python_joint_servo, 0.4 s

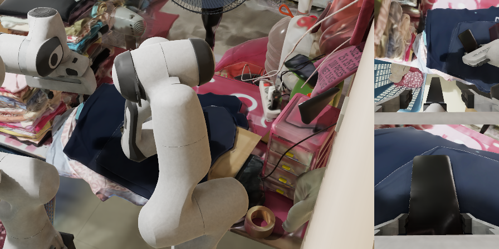R joints 36 23 -9 -147 -11 190 55, 445 6 75, 32 13 -94, 47 -88 3, 75. L joints 0 -39 0 -159 -1 119 44, 326 225 313, -1 -1 -100, 2 -100 1, 78. Camera -580 -341 1228, 68 15 -72, 22 -98 0
right.servo_j([0.620, 0.399, -0.158, -2.559, -0.191, 3.310, 0.962])
right.gripper.move(0.075)
left.servo_j([-0.003, -0.683, -0.007, -2.769, -0.016, 2.079, 0.768])
left.gripper.move(0.078)

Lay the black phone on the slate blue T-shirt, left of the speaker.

right.servo_j([0.620, 0.400, -0.157, -2.558, -0.193, 3.310, 0.966])
right.gripper.move(0.078)
